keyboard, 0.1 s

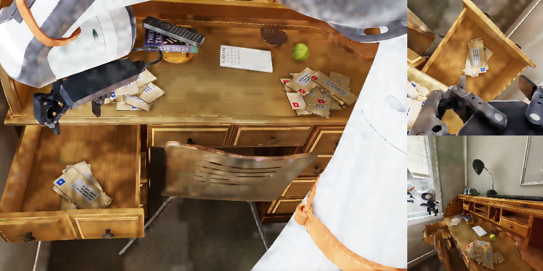R -198 560 480, -7 100 -5, -71 -9 -70, 88. Camera 713, 9 76 64, 99 -11 0

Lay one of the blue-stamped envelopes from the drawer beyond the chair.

> a6 f13 w3 q1
